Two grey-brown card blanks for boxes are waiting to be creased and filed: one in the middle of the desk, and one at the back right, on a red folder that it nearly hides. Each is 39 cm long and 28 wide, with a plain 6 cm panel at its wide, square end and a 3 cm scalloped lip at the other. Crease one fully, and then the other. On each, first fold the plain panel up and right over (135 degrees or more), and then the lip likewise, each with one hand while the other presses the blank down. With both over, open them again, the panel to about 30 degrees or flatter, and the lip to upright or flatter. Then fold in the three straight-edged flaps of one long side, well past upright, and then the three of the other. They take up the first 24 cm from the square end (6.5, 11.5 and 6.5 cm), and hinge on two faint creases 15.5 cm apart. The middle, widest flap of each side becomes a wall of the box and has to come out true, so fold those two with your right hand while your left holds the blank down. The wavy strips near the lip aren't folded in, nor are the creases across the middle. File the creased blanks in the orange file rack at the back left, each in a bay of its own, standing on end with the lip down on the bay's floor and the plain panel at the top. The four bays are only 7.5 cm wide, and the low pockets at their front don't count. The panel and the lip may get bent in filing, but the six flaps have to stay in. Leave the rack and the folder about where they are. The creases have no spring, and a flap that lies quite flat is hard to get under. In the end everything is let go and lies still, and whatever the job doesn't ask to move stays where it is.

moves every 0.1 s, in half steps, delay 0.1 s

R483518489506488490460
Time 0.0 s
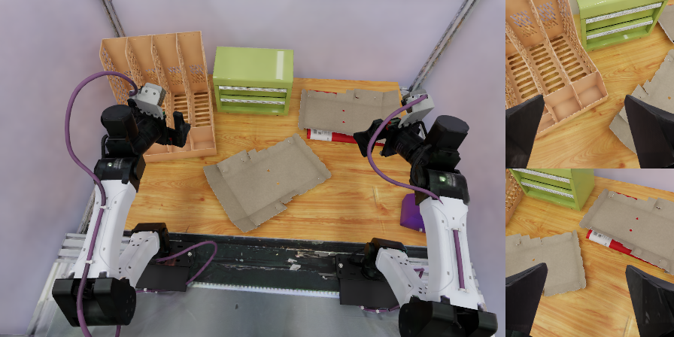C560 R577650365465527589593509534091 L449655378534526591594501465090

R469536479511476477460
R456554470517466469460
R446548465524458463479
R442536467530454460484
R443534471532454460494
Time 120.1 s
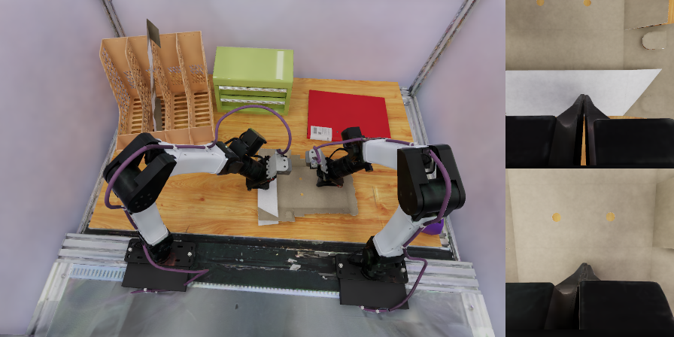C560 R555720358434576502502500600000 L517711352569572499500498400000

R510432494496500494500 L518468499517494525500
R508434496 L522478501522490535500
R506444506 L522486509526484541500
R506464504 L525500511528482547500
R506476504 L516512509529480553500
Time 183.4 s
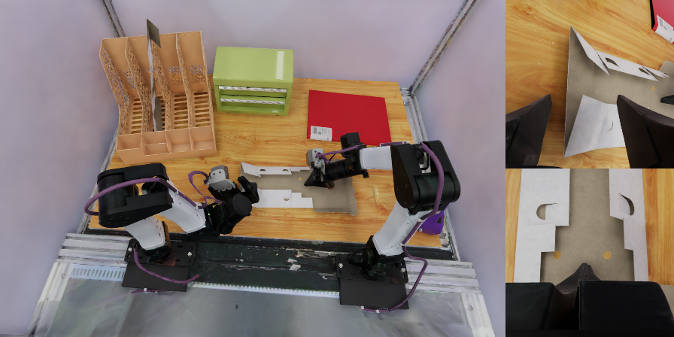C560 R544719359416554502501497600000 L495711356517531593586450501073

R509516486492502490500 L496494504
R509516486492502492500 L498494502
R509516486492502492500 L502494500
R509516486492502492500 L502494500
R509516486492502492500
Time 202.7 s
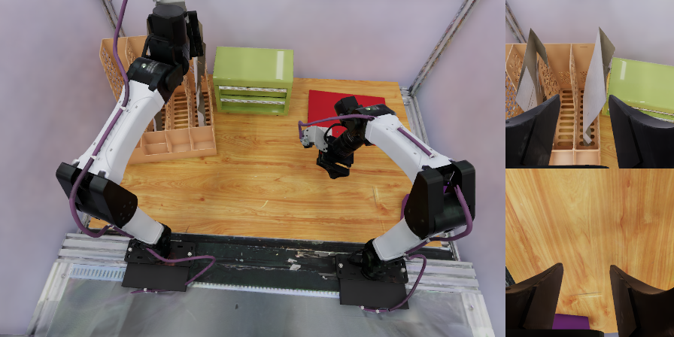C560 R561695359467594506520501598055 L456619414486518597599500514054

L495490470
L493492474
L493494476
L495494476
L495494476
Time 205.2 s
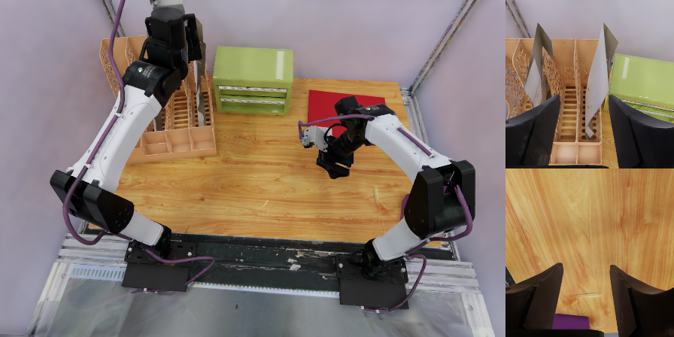C560 R561695359467594506520501598055 L455618410484519597599500516054

hold
hold
hold
hold
hold
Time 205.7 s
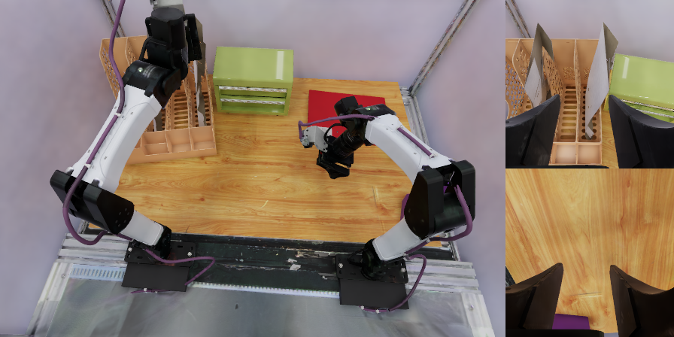C560 R561695359467594506520501598055 L455618410484519597599500516054

done
